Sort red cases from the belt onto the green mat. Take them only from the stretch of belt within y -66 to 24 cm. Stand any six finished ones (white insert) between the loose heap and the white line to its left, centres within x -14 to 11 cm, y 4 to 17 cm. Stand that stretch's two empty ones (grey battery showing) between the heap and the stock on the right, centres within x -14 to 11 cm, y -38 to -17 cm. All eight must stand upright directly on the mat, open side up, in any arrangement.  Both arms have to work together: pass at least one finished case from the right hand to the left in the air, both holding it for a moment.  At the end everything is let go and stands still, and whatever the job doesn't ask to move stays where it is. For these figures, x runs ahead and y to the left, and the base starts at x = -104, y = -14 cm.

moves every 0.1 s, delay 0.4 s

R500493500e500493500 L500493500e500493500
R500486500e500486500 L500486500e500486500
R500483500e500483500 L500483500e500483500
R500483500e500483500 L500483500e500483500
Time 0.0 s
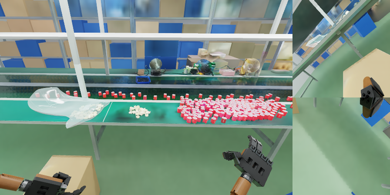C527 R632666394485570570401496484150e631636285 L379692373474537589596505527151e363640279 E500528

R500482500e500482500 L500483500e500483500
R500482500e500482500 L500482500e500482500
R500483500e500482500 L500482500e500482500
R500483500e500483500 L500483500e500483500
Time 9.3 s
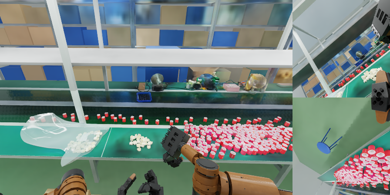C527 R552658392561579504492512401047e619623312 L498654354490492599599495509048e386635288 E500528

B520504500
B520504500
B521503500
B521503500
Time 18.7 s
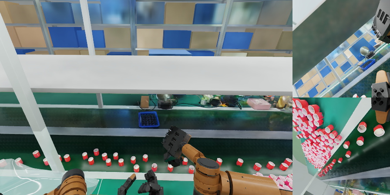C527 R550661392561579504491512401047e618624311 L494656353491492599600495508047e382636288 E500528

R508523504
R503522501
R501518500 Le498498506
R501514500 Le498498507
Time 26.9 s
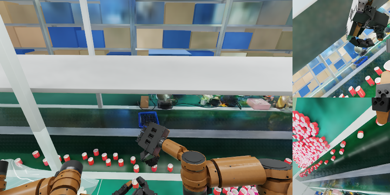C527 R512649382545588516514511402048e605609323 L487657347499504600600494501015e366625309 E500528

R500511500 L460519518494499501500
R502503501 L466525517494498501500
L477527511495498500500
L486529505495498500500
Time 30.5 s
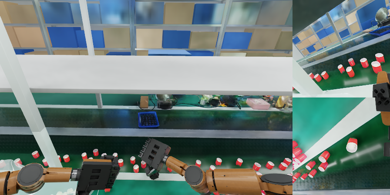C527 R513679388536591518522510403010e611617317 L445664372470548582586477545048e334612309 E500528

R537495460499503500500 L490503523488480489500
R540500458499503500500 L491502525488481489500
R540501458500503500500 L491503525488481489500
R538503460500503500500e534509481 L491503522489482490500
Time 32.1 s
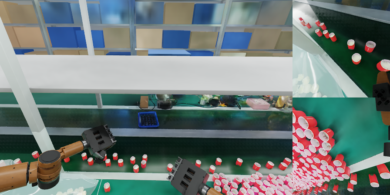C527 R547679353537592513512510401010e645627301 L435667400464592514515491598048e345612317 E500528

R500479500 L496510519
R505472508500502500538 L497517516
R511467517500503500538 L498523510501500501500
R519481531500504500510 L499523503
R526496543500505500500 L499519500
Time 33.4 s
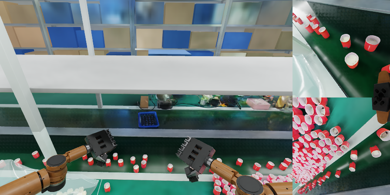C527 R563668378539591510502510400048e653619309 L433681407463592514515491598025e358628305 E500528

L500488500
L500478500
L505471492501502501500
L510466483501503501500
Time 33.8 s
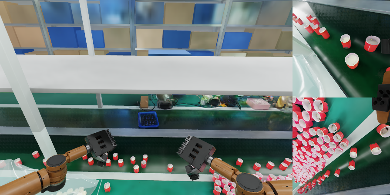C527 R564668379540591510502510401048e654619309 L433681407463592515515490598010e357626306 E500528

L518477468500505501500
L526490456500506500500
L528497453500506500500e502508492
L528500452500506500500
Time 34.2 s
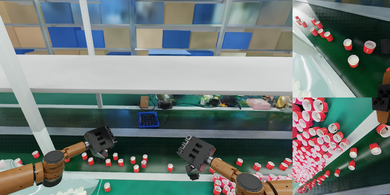C527 R564668379540591510502510401048e654619309 L435670402463592515516490598010e348616315 E500528

L528500452500506499500
L528499453500506499500
L526502457500505499500
L524504461500505500500
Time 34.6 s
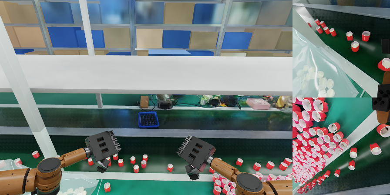C527 R564668379540591510502510401048e654619309 L445667385464591518524490597010e346613317 E500528

L517512471500504500500
L512518481500503499500
L506520491
L502520498
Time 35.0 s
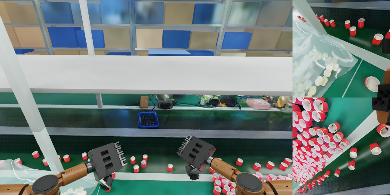C527 R564668379540591510502510401048e654619309 L457669363466591521532490594010e350619311 E500528

L500514500
L500509500
L500504500
hold
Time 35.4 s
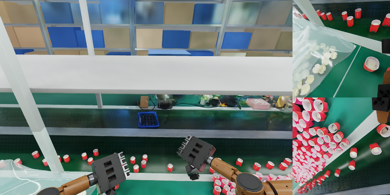C527 R564668379540591510502510401048e654619309 L460676358467592522534490593011e353624306 E500528

hold
hold
hold
R505504508 L501499500500500500524
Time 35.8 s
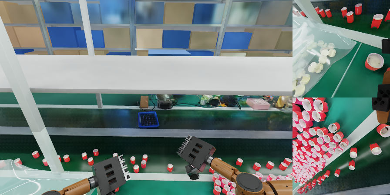C527 R564668379540591510502510401048e654619309 L460680358467592522534490593010e353626304 E500528

R509508517500501501500 L500500499500500500524
R509514515 L500500498500500500521
R506520510 L499499498500500500514
R503520505 L500489499
R501517500 L500479500
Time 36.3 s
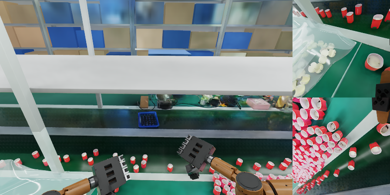C527 R565669381539592509501510400048e655618309 L460680358467592522534490593030e353626304 E500528

R501512499 L504469506
R500509500 L508463512500502500500
R500505500501500500479 L518476528500503500500
R500501500501500500479 L526491543500503500500
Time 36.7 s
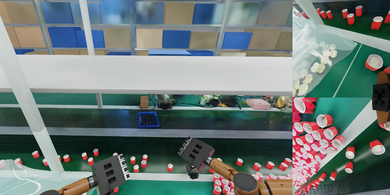C527 R567677385538592509500510400048e654619308 L460676358467592522534490593047e353624306 E500528

R500500500500500500483 L528497547501504499500
R500499500500500500487 L527501547501504499500
L523503542500502500500
R500499500 L523501537500502500500
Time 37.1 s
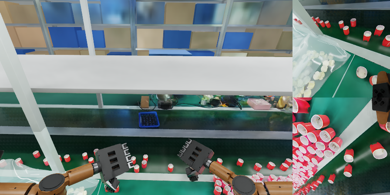C527 R567680385539592510501511401024e654620307 L467666370467592523538491592047e358617317 E500528

R500487500 L517501528
R500476500 L512500519500501500500
R492471487 L506500509
R485468475 L501499502
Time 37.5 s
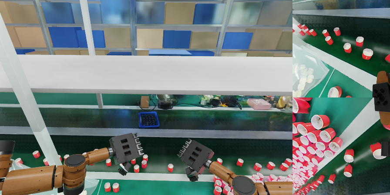C527 R567680385539592510501511401012e654620307 L478667388469592525543490590047e370615322 E500528

R476481462
R470494451
R470500451
R472503455
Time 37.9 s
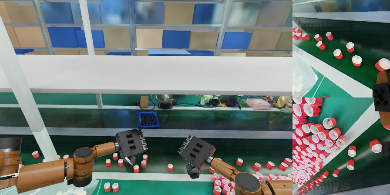C527 R565669381539591510500511401012e654620308 L481667393469592525544490589047e376614323 E500528

R478511464
R483517472
R492521486
R498523497
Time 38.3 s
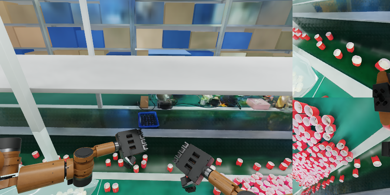C527 R554666362539592510500511401012e645626304 L481667393469592525544490589047e376614323 E500528

R501517500
R501511500
R500505500
hold
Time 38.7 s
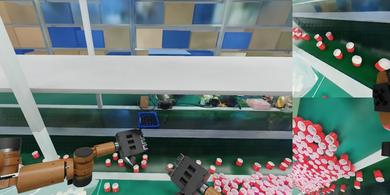C527 R548674353538592510500511401012e639630299 L481667393469592525544490589047e376614323 E500528

hold
hold
R500500499500500500523 L499505510
R500500498500500500523 L498511520
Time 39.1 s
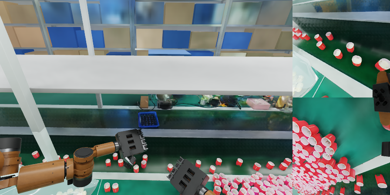C527 R548679353539592510500511401012e639630298 L481667393469592525544490589047e376614323 E500528

R500499498500500500520 L498518516
R500499498500500500514 L499523510
R500490499 L499522504
R500481500 L500519499
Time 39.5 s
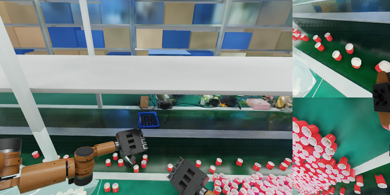C527 R548679352539592510500511401031e639630298 L480669397469592526544490589047e378615322 E500528

R503470501 L500514499
R506461501 L500509499
R522466505 L500504499500500499480
R538473509 L500501500500500500480
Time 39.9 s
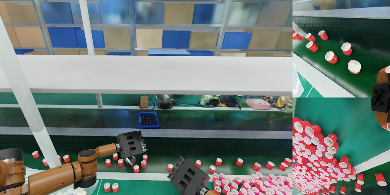C527 R548674352539592510501511401048e640630298 L480679400469591526544490589047e386621316 E500528

R540481509 L500500500499500500483
R537486508e534491489 L501499500500500500486
R528490507e525495487
R519494504 L500499500
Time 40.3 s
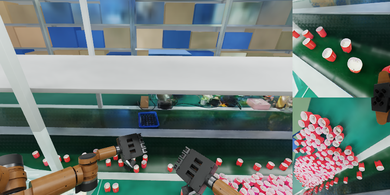C527 R557660354538592510501511401048e647627299 L480681400469592525543490590026e389623313 E500528

R510497502 L500488500
R503499500 L500478500
Re497506491 L497471491501498500500
Re497507489 L495468480501497500500
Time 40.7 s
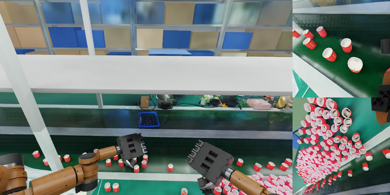C527 R570655357538592510500511401048e658624296 L480681400469592525544490589012e387621315 E500528

L491480464501496501500
L488491451501494501500
L489498446500495500500
Re496507489 L489501447499495500500e487512485
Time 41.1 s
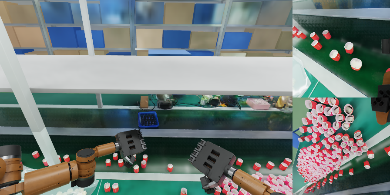C527 R570655357539592510501511401048e660624295 L479671397469592523541490591011e379619319 E500528

Re495508488 L490504451499494500500
L492505455500495500500
L494513467500496500500
L496521478499497500500
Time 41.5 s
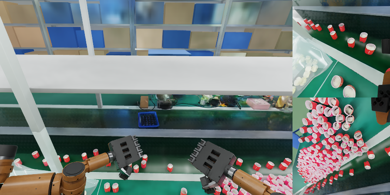C527 R570654357539592511501511401048e659625293 L473667373466592521531490594011e368619317 E500528

Re495506489 L497522489
Re495507488 L499521497e500510483
L499515499e501508486
L499511500
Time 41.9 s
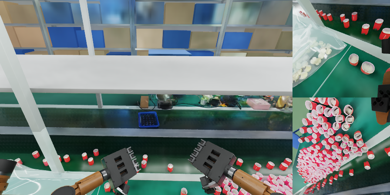C527 R570655357538592510500511401048e659626291 L471671360465592519526490596011e367625309 E500528

L500505500
hold
hold
hold
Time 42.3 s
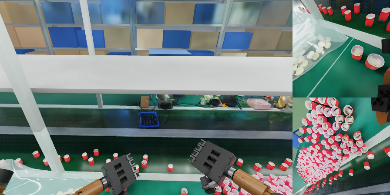C527 R570655357538592510500511401048e658627289 L471679358465592518525491596011e367629303 E500528

hold
hold
hold
L500499499500500500523
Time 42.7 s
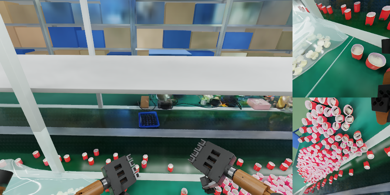C527 R570655357539592510500511401048e658628288 L470680358465592518525491596011e367629302 E500528

L500499499500500500523
L499500499500500500521
L499500498500500500514
L500488498
L500476499
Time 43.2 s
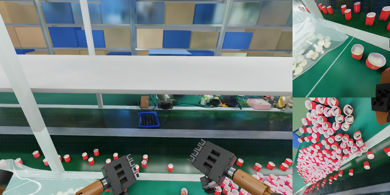C527 R570655357539592510500511401048e658628288 L470679358465592518525490596030e367629302 E500528

L497469510500498499500
L493465520500496500500
L487479536501495500500
L483493549501494499500e495494509
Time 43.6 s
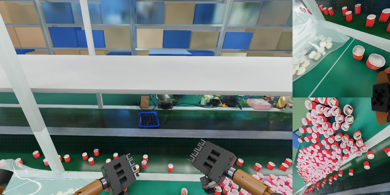C527 R570655357539592510500511401048e658628288 L470676357465592518525490596047e367628304 E500528

L479500554500493500500e498496506
L479504553500493500500
L480503549500494500500
L482502545500494500500
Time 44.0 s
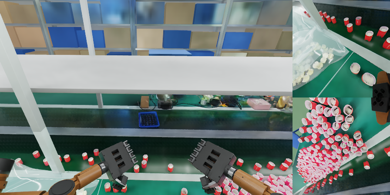C527 R570655357539592510500511401048e658628288 L466666370464592517519490598047e367624311 E500528

L486501534501495501500e507499503
L491501522e506501500
L496501510
L499500502
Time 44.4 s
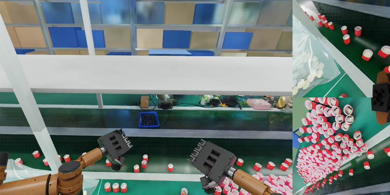C527 R570655357539592510500511401048e658628288 L457667392463592512509490599047e367622314 E500528

hold
hold
L496504509500499500500
L492509519
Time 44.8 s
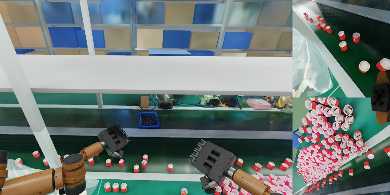C527 R570655357539592510500511401048e658628288 L454668400462592512506490599047e369622315 E500528

L493516516
L495522510499499500500
Re496504493 L497522504
Re496505491 L499518500
L499513499
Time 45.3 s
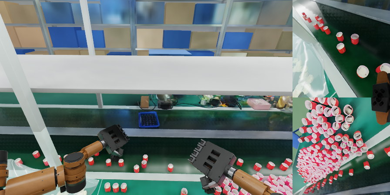C527 R570655357539592510500511401048e658628288 L452671405462592512505490599047e370622314 E500528

L499509500e511510486
L500505500500500500480e508507489
L500502499500500499480
L500499500500500500483
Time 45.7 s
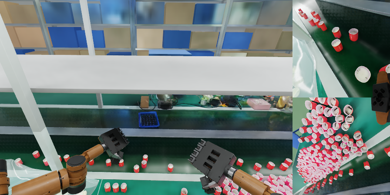C527 R570655357538592510500511401048e657629286 L451680407462592511505490599047e375627309 E500528

L500499500500500500486
hold
Re497503495
Re497503495 L500487500
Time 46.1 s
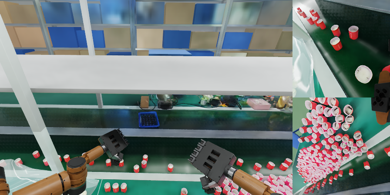C527 R570655357539592510500511401048e657629286 L451681407462592511505490599019e377629306 E500528

L500476500
L504470487
L508467474
R490502505501498499500 L512480459
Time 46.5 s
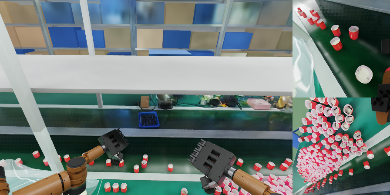C527 R570655357539592510501511401048e657629285 L451680407462592511505490599011e376628307 E500528

R480503509501496498500 L515493447
R468504513503493497500 L516499444
R458506517504491497500 L516500444e509521465
R454506519504490496500 L515500443e512522460
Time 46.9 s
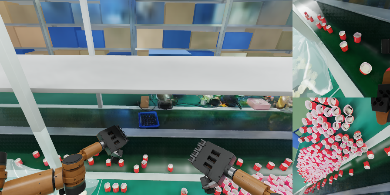C527 R569655357539591511502511401048e655630287 L454667396462592511505490599011e369624311 E500528

R450506521505489496500 L515501443
R450507521505489496500 L516500444
R450507521505490495500e468488531 L515500443
R449506521505490496500e466486529 L514502447
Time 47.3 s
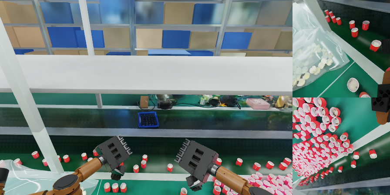C527 R552658365542588521516516402048e645630296 L460667371462592511505490599011e371631299 E500528

R450505522506489496500 L513504451e513508458
R450506521505489495500 L510511462e508506464
R450506521505489495500 L508519471
R454505519505490496500 L504521487
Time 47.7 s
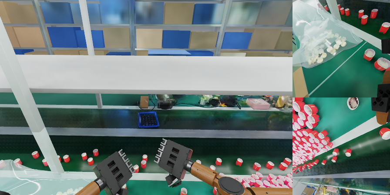C527 R532662373543584533531520407048e632627307 L465667350462592511505490599011e375636286 E500528

R458505517504491497500 L500522498
R469504513503494498500 L499516501
R480503509502496497500e477488504 L499510501
R489500503e490490506 L500505500
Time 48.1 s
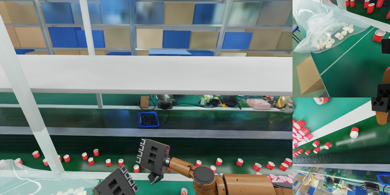C527 R510665382542578546548524416048e616621314 L470673335462592511505490599011e378638274 E500528

R497497502 L500501500
hold
hold
hold
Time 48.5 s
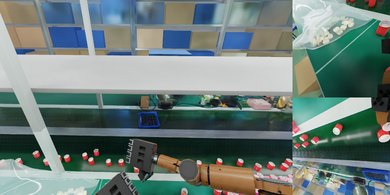C527 R498667387540575552555525421048e604617315 L469679334462592511505490599011e377638274 E500528

R499505509500497501500
R498510519501494501500
R502518525503492499500e489444541
R505528525503491498500e481451529
R508531522502493497500e480469514
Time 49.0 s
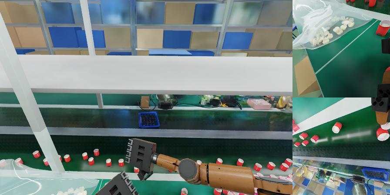C527 R496667386538577552556525421048e602614317 L470679334462592511505490599011e377638274 E500528

R509529517502495497500e481486501
R506518510502497498500e487498495
R501508502
R500504499500500500479
